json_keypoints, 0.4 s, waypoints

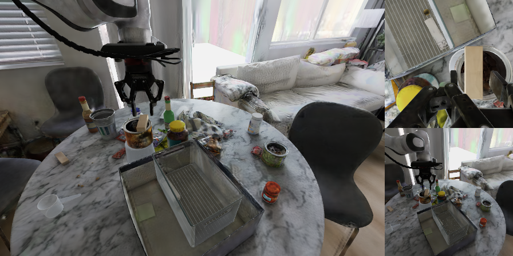R 587 -84 241, -26 -23 -94, -64 77 -1, 43. Camera 298 -462 504, 67 46 -58, 57 -82 1
{"arm": {"points": [619.1, -56.1, 353.0, 607.4, -108.0, 240.8, 567.1, -59.1, 240.3]}}

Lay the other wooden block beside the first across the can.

{"arm": {"points": [576.6, 8.6, 371.3, 570.7, -46.4, 258.1, 520.7, 11.3, 258.5]}}
